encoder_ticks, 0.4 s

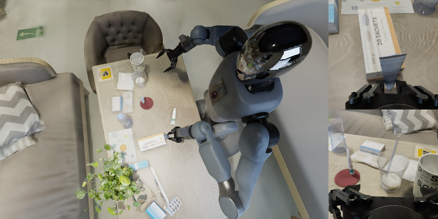R joints -116 71 71 135 25 -28 -30, 306 -345 157, 80 19 -57, 24 -97 2, 103. L joints 33 -41 43 -133 -95 13 -77, 331 84 54, 52 -12 -85, -10 -99 8, 21. Camera 385 259 1260, -5 -28 -96, -98 18 0
724,2858,2852,3579,2334,1726,1701,103,2429,1583,2540,530,967,2201,1168,21

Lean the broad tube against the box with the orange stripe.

724,2858,2852,3579,2334,1726,1701,103,2426,1584,2551,544,987,2211,1178,14
